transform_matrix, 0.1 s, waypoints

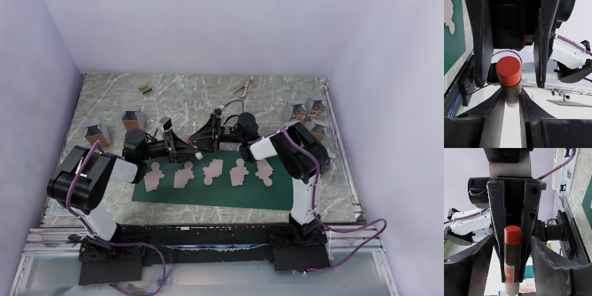R 300 36 173, 10 99 -1, -12 0 -99, 43. L 259 32 176, 19 -98 -3, 13 -1 99, 17. Camera -160 24 952, 48 -9 -87, -8 -100 6
right matrix: 0.987 -0.121 0.102 0.300 -0.102 0.005 0.995 0.036 -0.121 -0.993 -0.008 0.173; gripper: 0.043
left matrix: 0.973 0.130 0.191 0.259 0.193 -0.006 -0.981 0.032 -0.126 0.992 -0.031 0.176; gripper: 0.017

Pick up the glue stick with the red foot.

right matrix: 0.987 -0.117 0.108 0.299 -0.109 -0.002 0.994 0.030 -0.116 -0.993 -0.015 0.173; gripper: 0.044
left matrix: 0.977 0.120 0.178 0.258 0.179 0.004 -0.984 0.033 -0.119 0.993 -0.017 0.178; gripper: 0.000
